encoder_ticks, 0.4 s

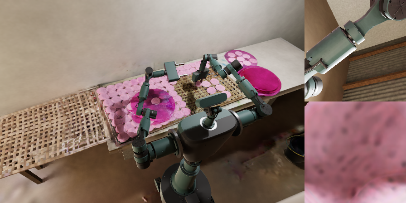R joints 20 101 49 45 44 77 -29, 556 -330 58, -1 2 -100, 17 -99 -3, 66. L joints -155 -116 110 -45 -91 65 -91, 517 -133 309, -15 -99 4, 91 -12 39, 83. Camera -396 481 1182, 61 -23 -76, -36 -93 0
2275,3201,2611,2556,2550,2927,1722,66,280,729,3300,1539,1016,2787,1016,83

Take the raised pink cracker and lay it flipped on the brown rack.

2267,3205,2608,2560,2551,2913,1723,63,280,729,3300,1539,1016,2787,1016,82
